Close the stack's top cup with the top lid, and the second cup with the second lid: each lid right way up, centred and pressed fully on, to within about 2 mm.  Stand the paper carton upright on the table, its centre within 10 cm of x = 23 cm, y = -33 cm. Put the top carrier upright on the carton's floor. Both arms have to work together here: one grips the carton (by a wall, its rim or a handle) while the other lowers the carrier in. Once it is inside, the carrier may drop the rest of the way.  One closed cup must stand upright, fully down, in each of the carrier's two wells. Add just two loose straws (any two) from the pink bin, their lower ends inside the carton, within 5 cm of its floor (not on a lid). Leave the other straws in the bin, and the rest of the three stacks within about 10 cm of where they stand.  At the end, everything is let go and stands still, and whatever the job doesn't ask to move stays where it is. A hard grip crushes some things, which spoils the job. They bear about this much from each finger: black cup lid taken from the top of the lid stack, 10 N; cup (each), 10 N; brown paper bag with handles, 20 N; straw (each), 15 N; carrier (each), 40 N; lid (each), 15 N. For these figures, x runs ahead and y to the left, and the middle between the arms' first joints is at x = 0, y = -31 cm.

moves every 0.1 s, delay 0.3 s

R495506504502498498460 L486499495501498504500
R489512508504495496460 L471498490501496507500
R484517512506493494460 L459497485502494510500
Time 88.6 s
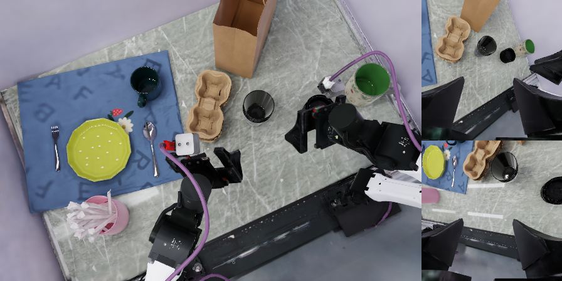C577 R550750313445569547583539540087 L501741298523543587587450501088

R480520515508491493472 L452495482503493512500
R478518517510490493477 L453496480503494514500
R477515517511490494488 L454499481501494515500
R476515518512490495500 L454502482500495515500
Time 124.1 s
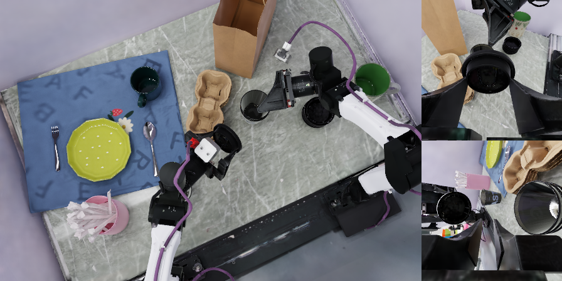C577 R530780336405530491525591533022 L505769309566517573575492434073

R508503494524499481500 L467526469469489516500
R506502496524499481500 L466525468470489516500
R504502498524500481500 L467525468470489515500
R502501499525500482500 L466530467469489515500
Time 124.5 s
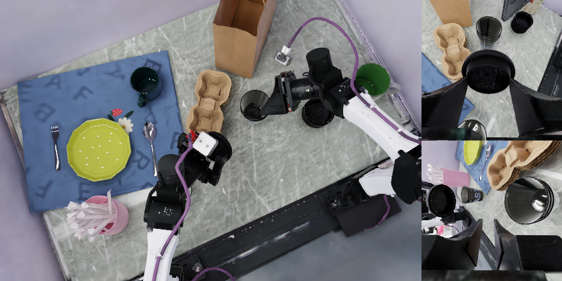C577 R531781334412547499540577550022 L498772304555543572582488444073

R501501501525501482500 L466530466468488515500
R499501503525501483500 L466528465469489515500
R497499505526501483500 L466526464470489515500
R495499506526502483500 L466526463470489515500
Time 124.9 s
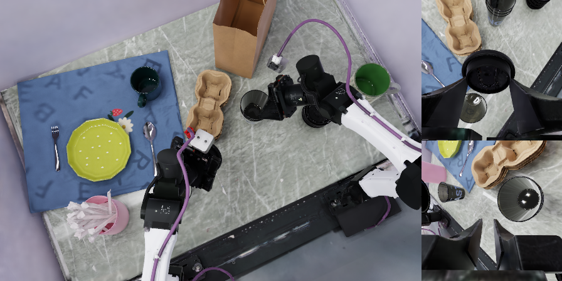C577 R530782333422562509551556565022 L491775299542564564588489454073

R493500507526502483500 L466527462471489515500
R493501508525503484500 L467526463472489515500
R494503509522503485500 L469524465475490513500
R496504510519503487500 L473519468478491511500
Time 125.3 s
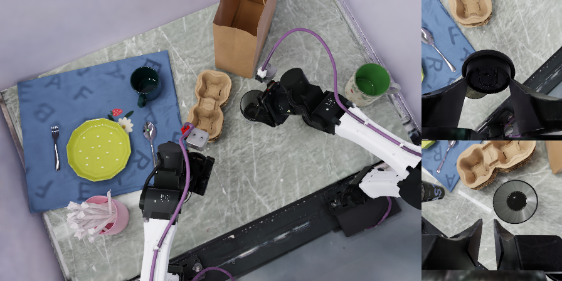C577 R528783332431570520557534575022 L485779293530580552592490463073

R499501510514503491500 L479513475483492508500
R499499509512503493500 L482510478485493507500
R498497508511502495500 L484509480487493506500
R496497505510501495500 L485509481487493505500
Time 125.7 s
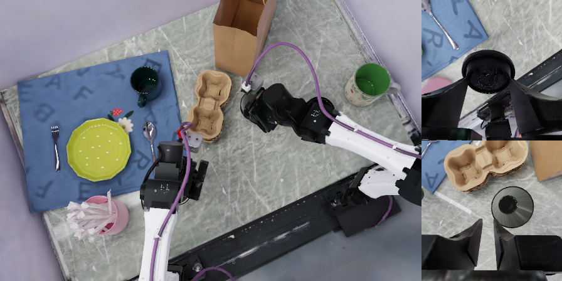C577 R524784331441573534559510580022 L478786286516592536595495470073

R495498504509500495500 L485509481487493505500
R495497504509501496500 L486509481488493504500
R495497504509501496500 L487508481488493504500
R495497503509501496500 L487508481488493504500
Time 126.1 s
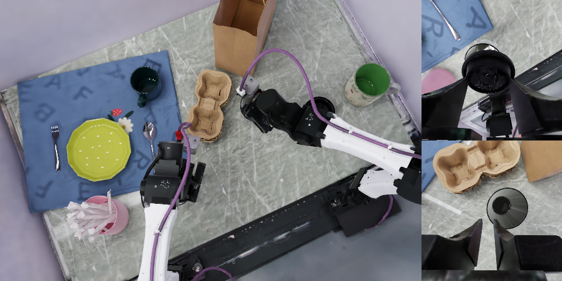C577 R524786332447574542561498579022 L474788283510595528596498473073

R496496504507500498500 L489507483489494503500
R497495504505500499500 L491506484491494502500
R498494504504501501500 L492503486492494502500
R497494503503501501500 L493503486493494501500
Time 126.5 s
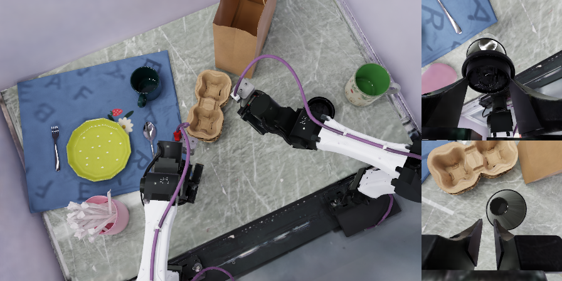C577 R522786332451574546560490579022 L472789281506597523597500474073

R497494503503501501500 L494502487493495501500
R497495502 L494502487493495501500
R497497501 L495502488494496501500
R498498500 L497502492496497501500
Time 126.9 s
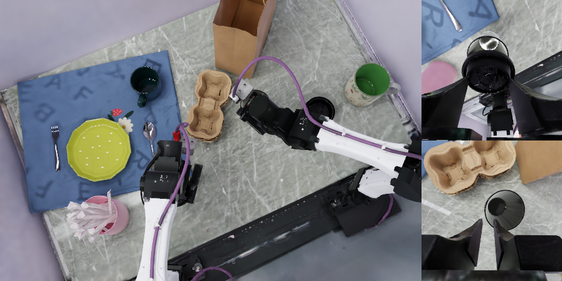C577 R523786332452573548561488579022 L472790280505598522597501475073

R498498500 L498501496
hold
hold
hold
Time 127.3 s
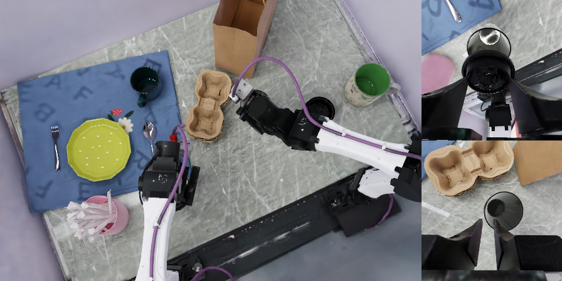C577 R522785333452572550561487578022 L470790278503598517598500479073

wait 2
R495513501 L502509508499500500500
R491523502500499500500 L504517514498500500500
R491526502 L504517515
R497533501 L504518516500501500500
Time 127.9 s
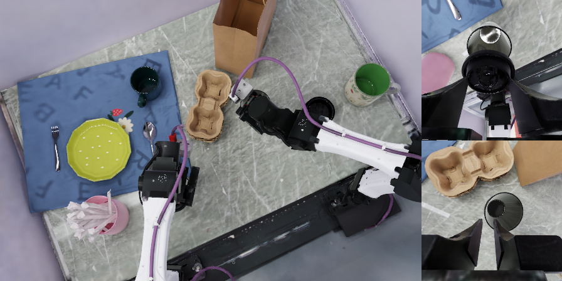C577 R522785333452572550561487578022 L470790277503599516598500479073

R503533500 L503516514
R504528500 L503515511502501500500
R504522500 L503518507
R504515500 L502518504
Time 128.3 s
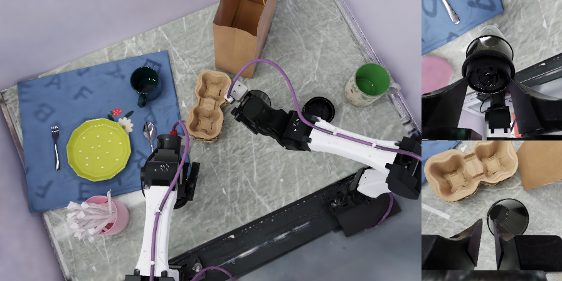C577 R519789334451571550561487578022 L470795280503599511598500480073

R504512500 L502517502
R506512499 L503513502
R507513498498500498500 L503512502
R508513498498500497500 L503513502
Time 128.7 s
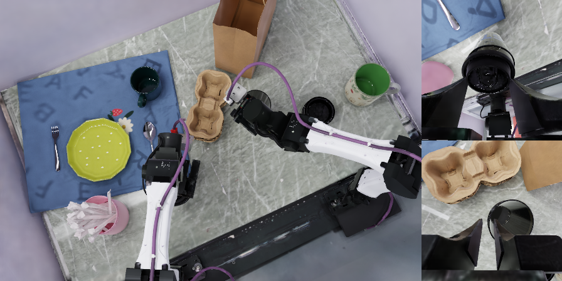C577 R518793334450570550560487579022 L470799282503599512598500480073

R507512498498500497500 L502514501
R504506499 L502515501
R502504499 L502513500
R501503499 L502511500
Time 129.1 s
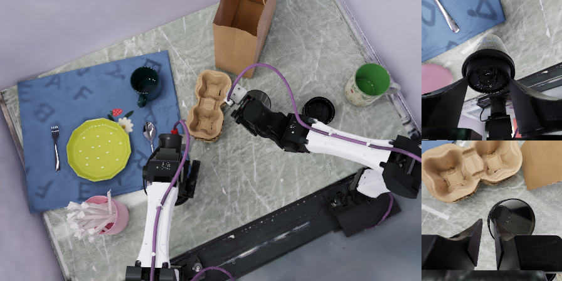C577 R519795334450571550560487579022 L470801282503599513598500480073

R501502499 L502509500
L502509500
L502509501
L502509501
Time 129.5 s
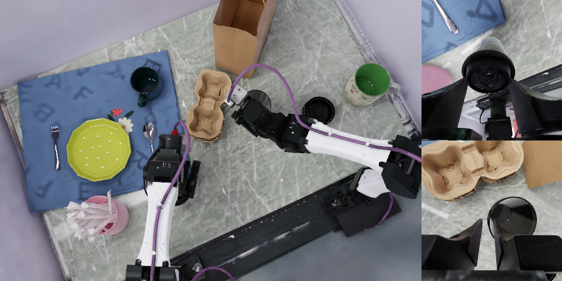C577 R519796334451572550560486579022 L470802282503599513598500480073

L502508501
L502508501
L502508501
L502508501
L502508501
L502508501
L502508501
R501500500500500500484 L502504501500501501514
R500500500500500500484 L502499501500501501514
R500500500500500500489 L502484501500501501511
L503468500
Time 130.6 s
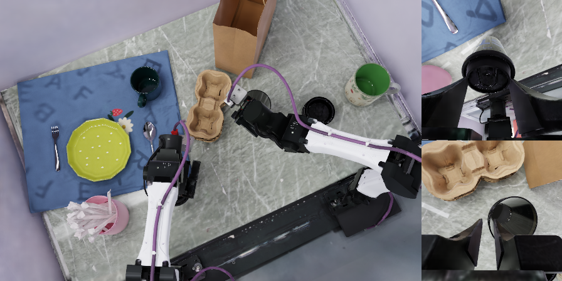C577 R519796333451572549560487579019 L470803282503599513598500481074

L503467501
L500461497502500500500
L497461491503499500500
L494453488505498500500
